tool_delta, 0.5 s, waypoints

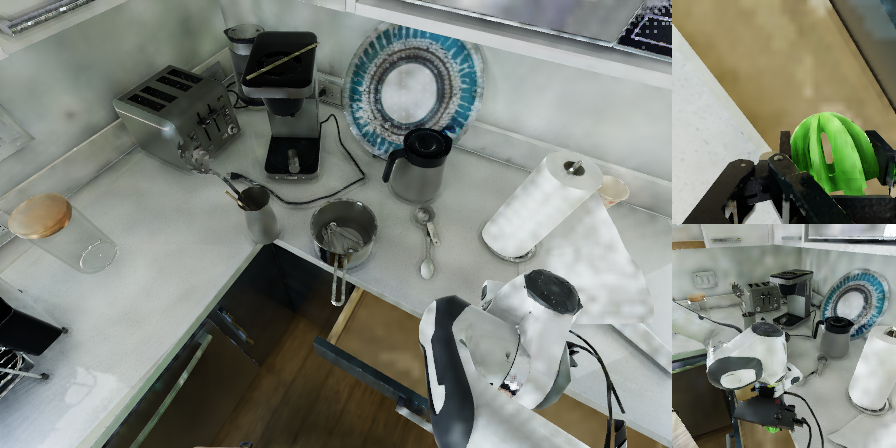R 285 731 145, 0 100 -4, -90 -2 -44, 56. Camera 763, 0 83 56, 100 0 0

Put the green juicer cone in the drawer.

R534507560501494522460
